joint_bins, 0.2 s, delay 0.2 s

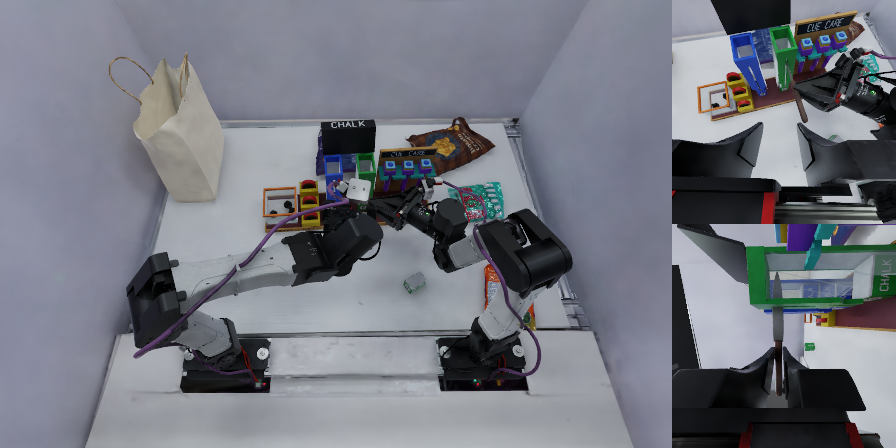R joints 20 101 27 74 -30 90, 332 -56 173, 64 77 -1, -1 0 -100, 12. L joints -67 82 63 -20 -47 -33, 250 3 219, 88 -20 -43, -20 -98 3, 52. Camera -171 40 954, 49 0 -87, -1 -100 0

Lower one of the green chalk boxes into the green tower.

128 128 128 128 128 128 0 120 130 113 155 137 138 167
